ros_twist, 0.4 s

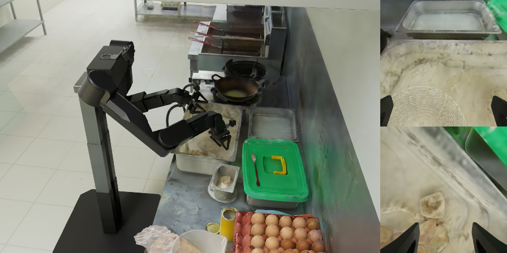R 554 -51 146, 32 -5 -95, 60 -76 24, 53. L 440 229 202, 93 -2 -37, -3 -100 -2, 99. Camera 549 -1548 1284, -9 82 -56, 99 11 0

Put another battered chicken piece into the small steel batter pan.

right_twist: {linear: {x: -0.001, y: -0.002, z: -0.002}, angular: {x: 0.00, y: 0.00, z: 0.00}}
right_gripper: {position: 0.053}
left_twist: {linear: {x: 0.000, y: 0.000, z: 0.000}, angular: {x: 0.00, y: 0.00, z: 0.00}}
left_gripper: {position: 0.099}
